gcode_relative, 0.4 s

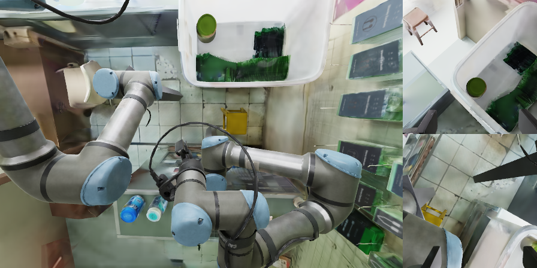R 64 -117 701, 1 21 -98, 27 94 21, 88. L 373 351 831, 50 -1 -87, -2 -100 0, 88. Camera 242 -41 1257, -18 -10 -98, 70 -71 -6

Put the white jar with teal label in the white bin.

T1 G91 G1 X-32.3 Y16.1 Z-5.7 A-0.5 B-0.9 C8.2 S87.6
